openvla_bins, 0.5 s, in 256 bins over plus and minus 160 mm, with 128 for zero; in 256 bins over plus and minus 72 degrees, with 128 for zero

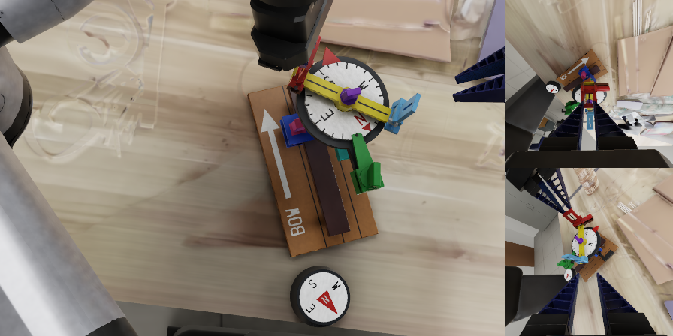R 237 -93 687, -82 20 53, 30 -65 70, 35. L 56 -123 654, 10 29 95, 37 -90 23, 20. Camera 847, 12 -16 -98

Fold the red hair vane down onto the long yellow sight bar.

128 128 128 128 128 128 90 149 140 142 128 128 128 48
